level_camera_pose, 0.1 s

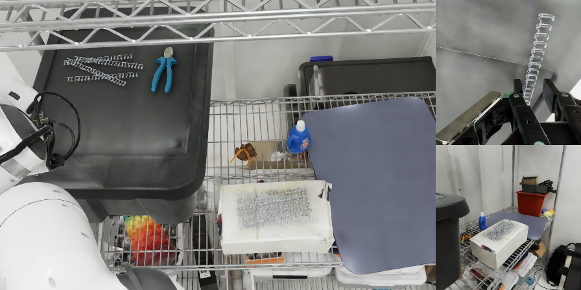R -454 839 558, -8 92 38, -98 0 -21, 29. Camera 1150, -5 84 54, 100 6 0
R386710389492592538402500479029

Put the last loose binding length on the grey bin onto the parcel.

R387710389492592538402500479000
